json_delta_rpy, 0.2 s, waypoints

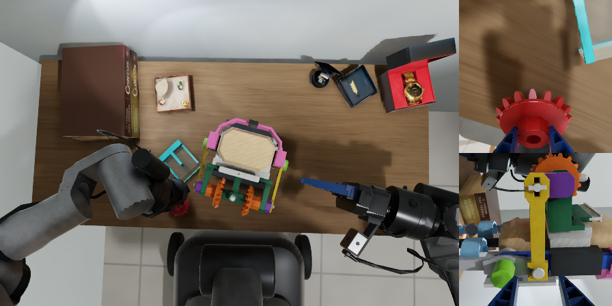R 278 -127 236, 27 96 0, 0 0 100, 31. L 207 168 52, -24 -12 -96, 48 -87 -1, 22. Camera 292 5 858, 6 4 -100, 1 -100 -4

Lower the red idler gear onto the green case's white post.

{"right": {"position": {"x": -0.1, "y": 0.3, "z": 0.0}, "rotation": {"roll": 0.4, "pitch": 0.4, "yaw": 0.0}}, "left": {"position": {"x": -0.1, "y": 10.0, "z": 50.0}, "rotation": {"roll": -0.1, "pitch": -0.4, "yaw": 0.2}, "grip": 0.09}}
